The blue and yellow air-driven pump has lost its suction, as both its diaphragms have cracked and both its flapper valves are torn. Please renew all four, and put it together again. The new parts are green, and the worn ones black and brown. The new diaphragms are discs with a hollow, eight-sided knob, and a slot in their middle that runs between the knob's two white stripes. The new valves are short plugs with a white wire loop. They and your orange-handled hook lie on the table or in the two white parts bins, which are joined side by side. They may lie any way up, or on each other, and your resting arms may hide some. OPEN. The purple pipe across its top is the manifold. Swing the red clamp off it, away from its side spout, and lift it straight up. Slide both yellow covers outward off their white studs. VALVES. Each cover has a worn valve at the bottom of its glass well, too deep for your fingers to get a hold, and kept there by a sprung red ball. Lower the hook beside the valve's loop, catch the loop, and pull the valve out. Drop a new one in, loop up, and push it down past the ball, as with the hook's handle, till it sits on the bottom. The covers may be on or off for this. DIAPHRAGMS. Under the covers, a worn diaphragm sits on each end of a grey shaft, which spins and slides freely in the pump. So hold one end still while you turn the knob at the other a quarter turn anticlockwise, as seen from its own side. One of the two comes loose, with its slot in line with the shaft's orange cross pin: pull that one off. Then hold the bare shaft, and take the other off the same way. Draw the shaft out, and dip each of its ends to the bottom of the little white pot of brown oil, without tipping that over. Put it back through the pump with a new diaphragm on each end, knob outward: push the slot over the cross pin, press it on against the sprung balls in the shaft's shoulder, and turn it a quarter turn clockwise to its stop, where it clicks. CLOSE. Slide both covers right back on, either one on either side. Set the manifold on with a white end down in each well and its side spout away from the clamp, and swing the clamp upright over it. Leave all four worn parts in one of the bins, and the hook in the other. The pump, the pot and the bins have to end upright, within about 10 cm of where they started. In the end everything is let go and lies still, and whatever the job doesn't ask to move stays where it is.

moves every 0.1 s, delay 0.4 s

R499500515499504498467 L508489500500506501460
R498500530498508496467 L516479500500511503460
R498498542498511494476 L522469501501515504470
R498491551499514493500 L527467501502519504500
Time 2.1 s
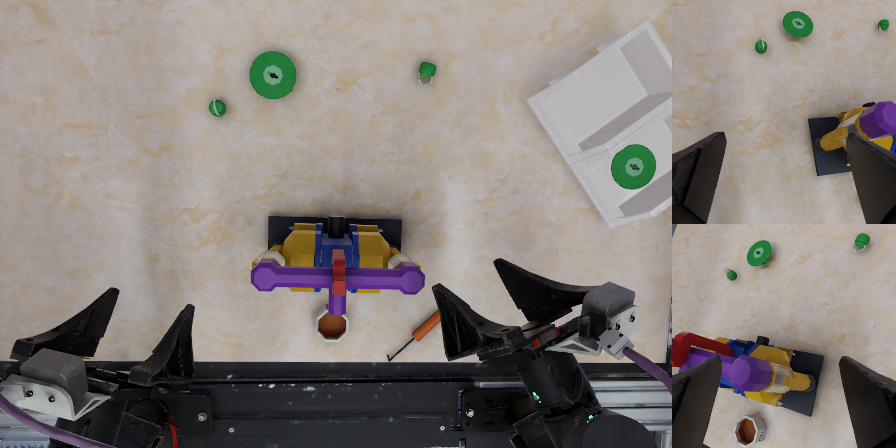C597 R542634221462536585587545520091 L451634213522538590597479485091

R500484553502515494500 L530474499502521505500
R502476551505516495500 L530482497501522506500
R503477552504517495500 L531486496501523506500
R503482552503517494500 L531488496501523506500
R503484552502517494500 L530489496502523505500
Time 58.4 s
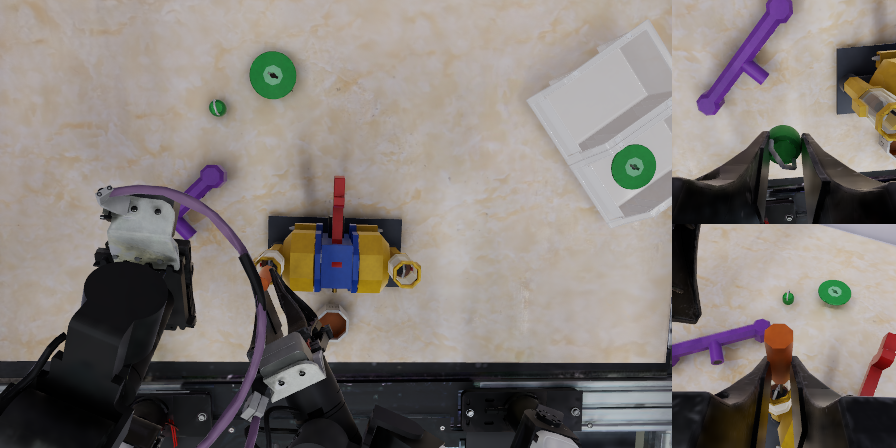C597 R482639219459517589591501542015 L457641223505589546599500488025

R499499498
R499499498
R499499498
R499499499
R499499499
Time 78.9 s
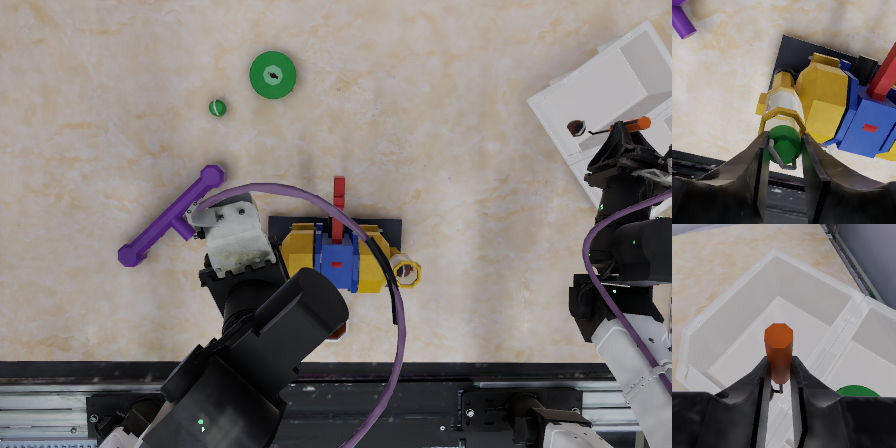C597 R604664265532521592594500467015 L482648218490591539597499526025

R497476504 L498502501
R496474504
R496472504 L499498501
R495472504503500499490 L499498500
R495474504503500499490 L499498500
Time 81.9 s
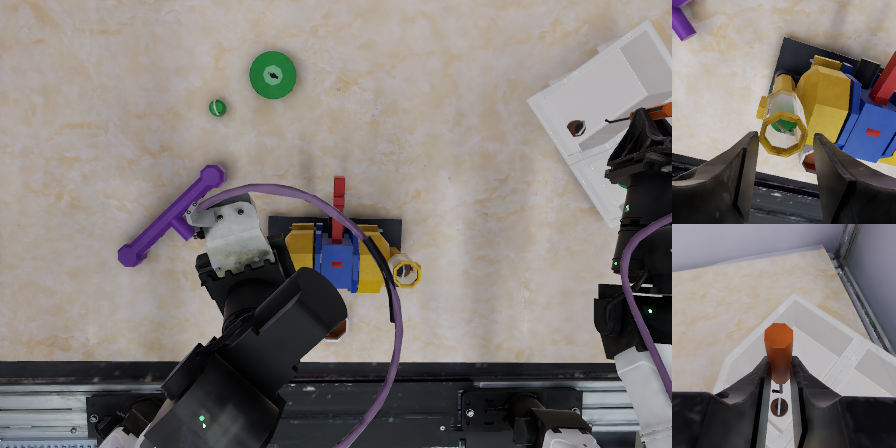C597 R597645266523518596597500477015 L481649219490591540596499526043

R442476476497470500490 L502447496503500497515
R440468476499469500490 L501444496504500496515
R443466477500470500490 L493474503503502499511
R447470478499472500490 L488499513504503500500
R455479479498476500490 L487515521504504501500
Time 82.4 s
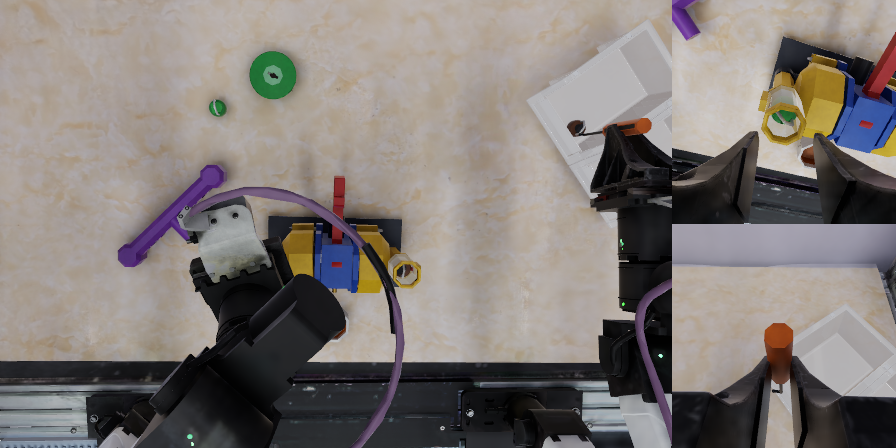C597 R582637260497520598600500504015 L482638219494590544596494526047

R458481480498477500490 L487523530506505501500
R459481479498478500490 L492523538508507500500
R460478479499478500490 L496526540508509500500
R459476478500478500490 L497528542508510500500
R459478477500477501490 L498529543508510500500
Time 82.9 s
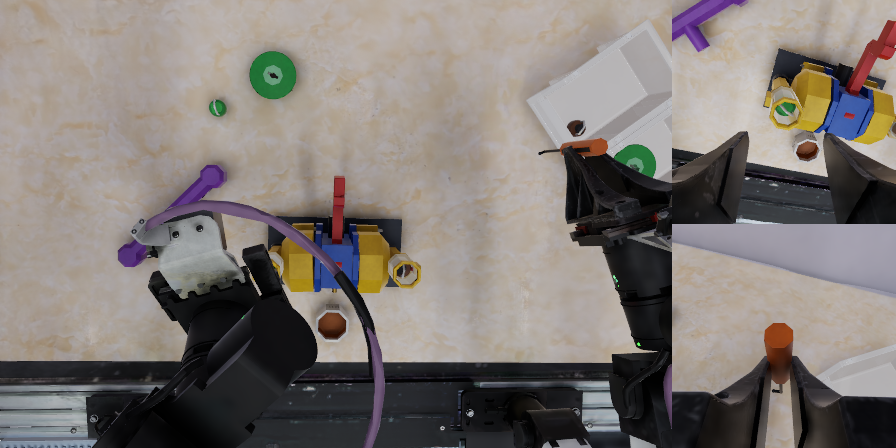C597 R564626255467519593594500533015 L477633222495587548596492526058

R460481477499478501490 L499527541508510500500
R460484477499478500490 L499527542508510499500
R460487478499477500490 L499528543508511499500
R461491479499478500490 L499531542507510500500
R461497480498478500490 L498534543507510501500
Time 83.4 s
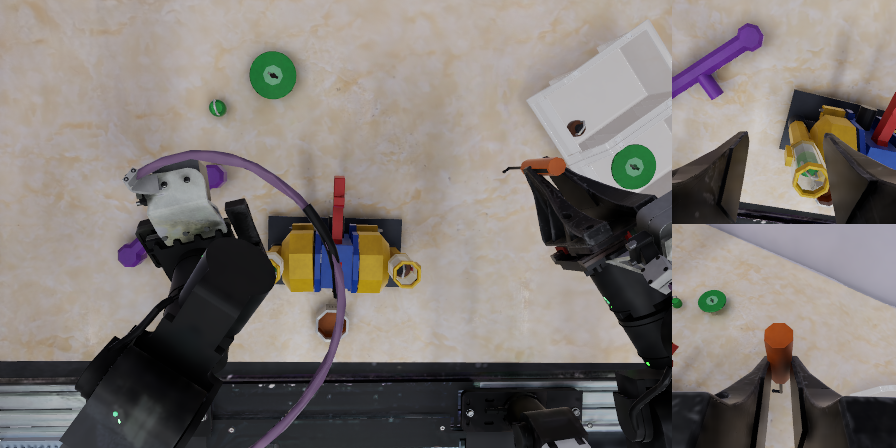C597 R550618249446519582584500555015 L470645234493584553598495520058

R460500480497478500490 L499536544506511501500
R461500480497478500490 L498537543506511501500
R461500480498478500490 L497537544506511501500
R462501479498477500490 L497536544507511501500
R463502479499478500490 L498535543507510500500
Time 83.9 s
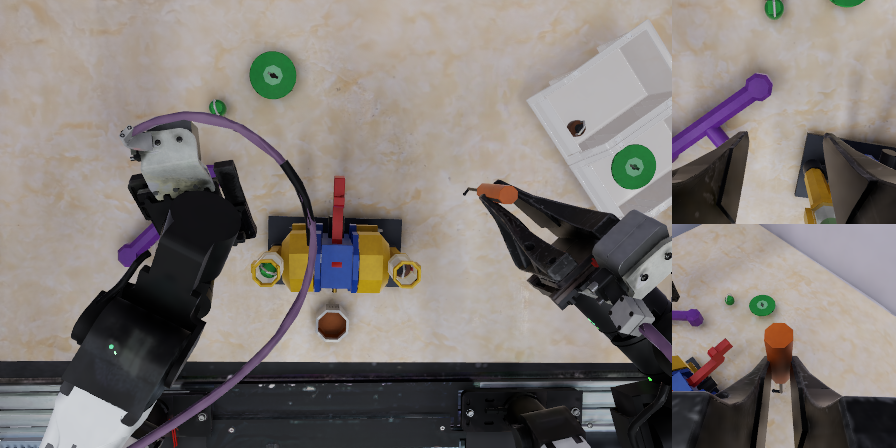C597 R536614243428519567568500573015 L465654246495580559599497513058

R462503479499478500490 L497536543507510500500
R462503478499478500490 L497536543507510501500
R463503479499478500490 L497535542507511501500
R461503477499476500490 L501526531506509500500
R459504476498474500490 L504517520505508499500
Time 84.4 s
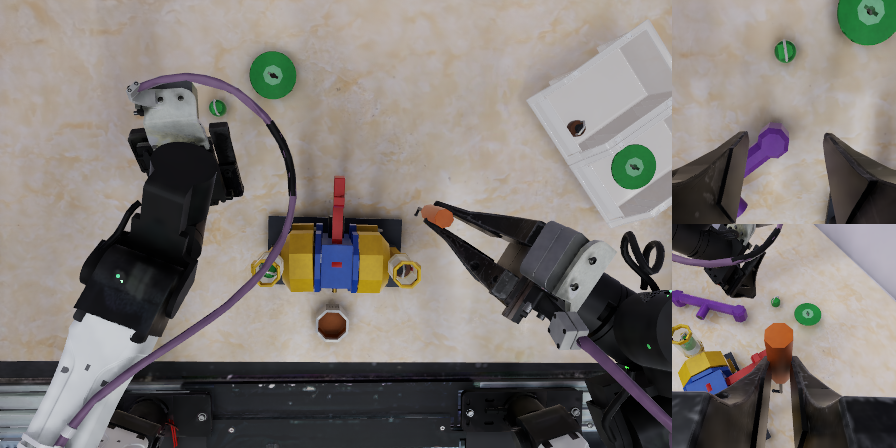C597 R522614238414519548549500587015 L460666258496577563600500507058

R466504478498478500490 L507508512504506498500
R465505477498477500490 L508506509503505498500
R464505475498476500490 L507507507502504498500
R468503477498479501490 L507508505501504498500
R465505475498477500490 L506509504500503498500
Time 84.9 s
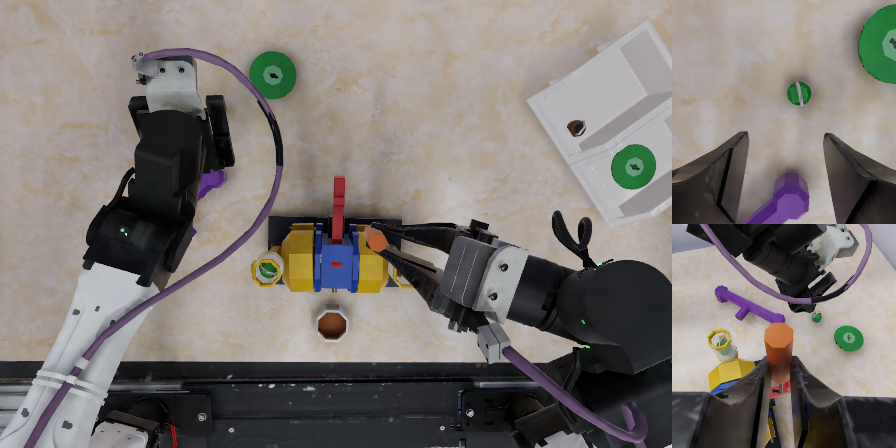C597 R507614232405519524525500597015 L457673267497574567600502501058

R465507474497476500490 L504509502
R470503478498479500490 L502507501
R469506476497478500490 L500502500
R472508475496478499490
R473506476496479500490 L498499500
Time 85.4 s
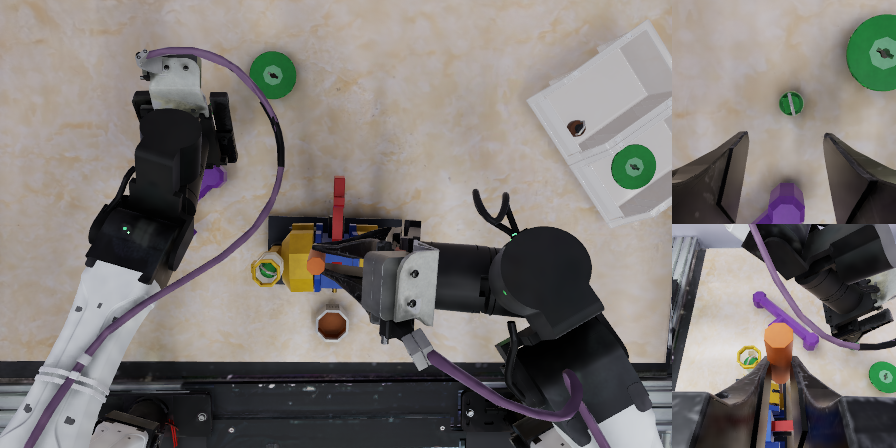C597 R494615227402519502502499600015 L459675268501573568600501498058

R479513478496482499490 L498499500
R489519480495486499490
R495519484496490499490
R498514488496492500490
R499514489496494500490
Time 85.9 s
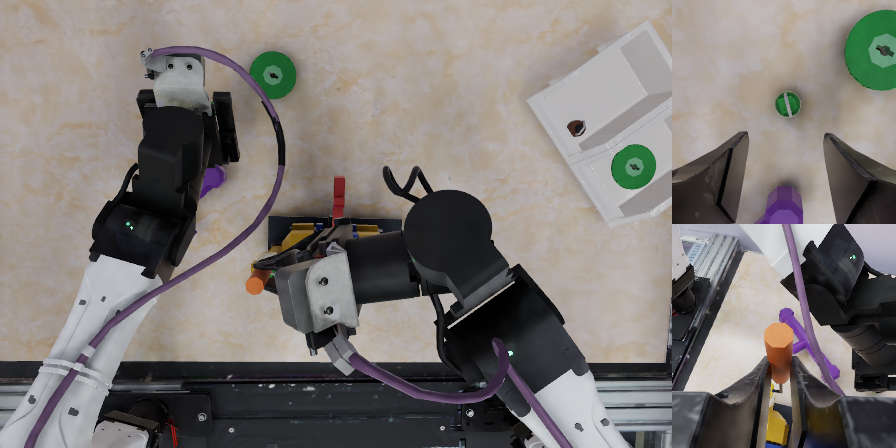C597 R481617222404519480480498598015 L459676269501574568600500498058

R500517489495494499490
R500520491495495499490
R501520491495495499490
R501520491495495499490
R501519491496496499490
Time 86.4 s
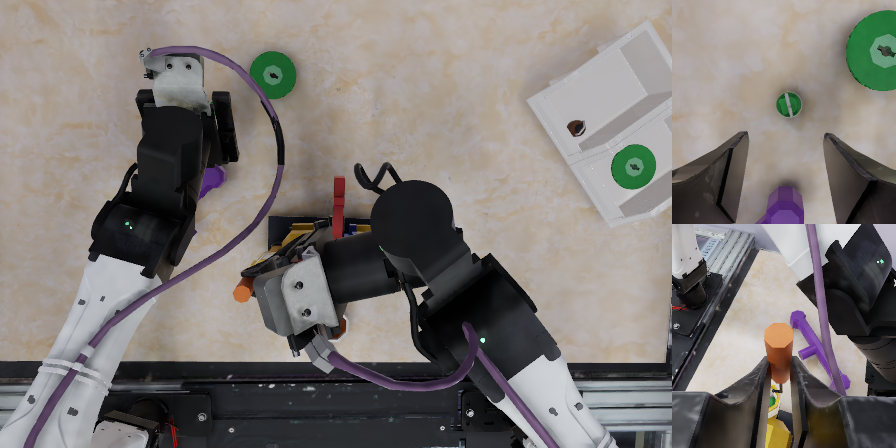C597 R479620220405519476475498597015 L459676269501574568600500498058

R500516491496496500490
R501513491496496500490
R501509491496496500490
R501506491496496500490
R501507491496496500490
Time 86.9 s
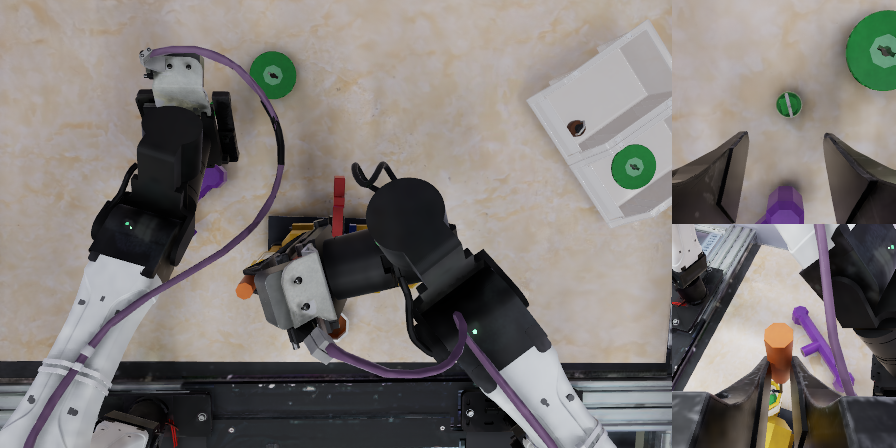C597 R480624220405520475474499597015 L459676269501574568600500498058

R501507491495496499490
R501506492495496499490
R501504493496497499490
R501505495497498499490
R501505497
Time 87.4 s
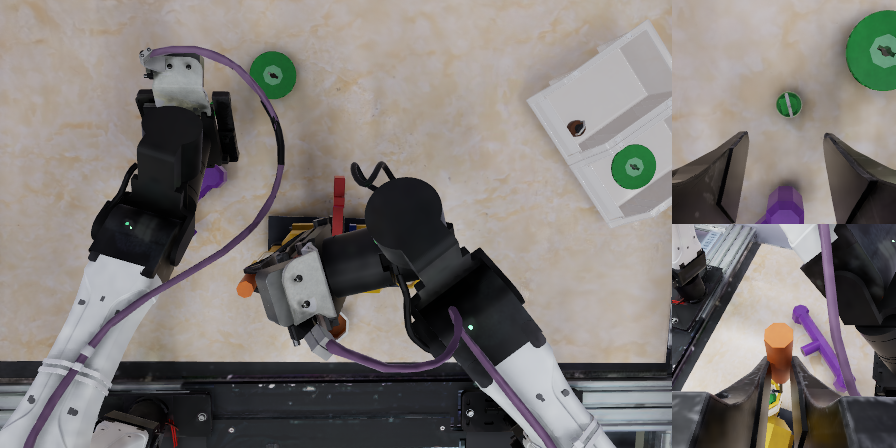C597 R479625220405519474473499596015 L459676269501574568600500498058

R501504499
R500503500
hold
hold
hold
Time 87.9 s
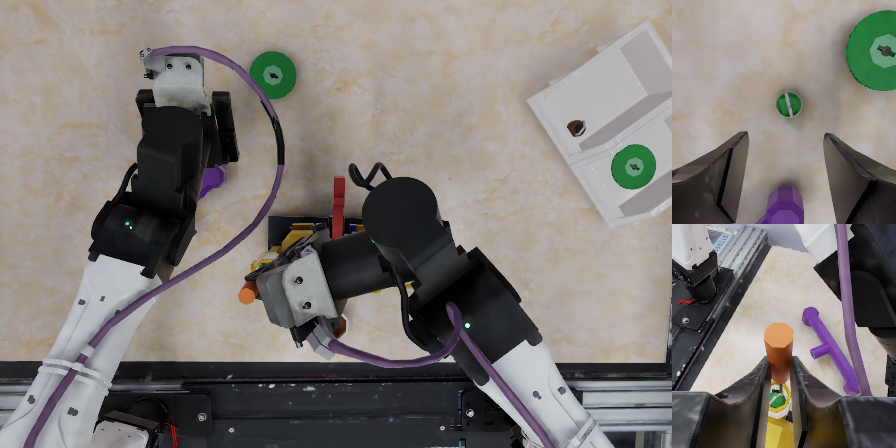C597 R480626218406519471470501595015 L459676269501574568600500498058

hold
R499500499501499500490 L502511505501501500500
R498501497 L503520510501502500500
R498501497 L503522511
R498500496502498501490 L502529512
R498500496503498501490 L501528511
R498501496503497501490 L501525512
R499501496502498501490 L501518510
